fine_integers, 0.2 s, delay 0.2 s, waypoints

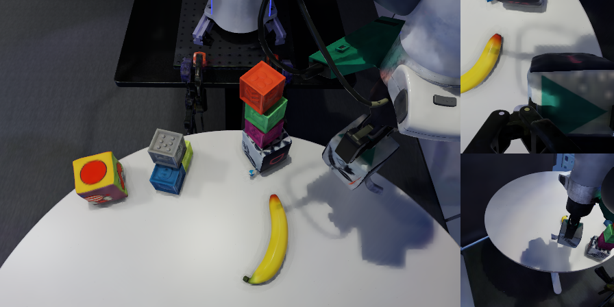R 446 191 187, 1 0 -100, -57 82 -1, 68. Camera 673 -19 615, -45 -1 -89, -2 100 0
44569,19146,18727,-9407,29835,-77,6804

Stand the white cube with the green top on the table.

45616,20840,13674,-9680,29889,-22,2781
